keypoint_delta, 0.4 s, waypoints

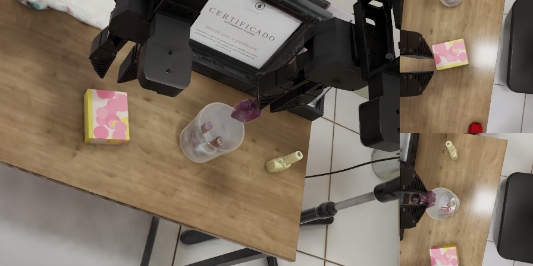R 353 500 279, 0 100 4, -100 0 3, 16. L 141 564 310, 1 100 1, -100 0 9, 20. Camera 715, 41 84 35, 90 -43 0

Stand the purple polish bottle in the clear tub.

R490517515485500499517500498 L500500500504500500495500500
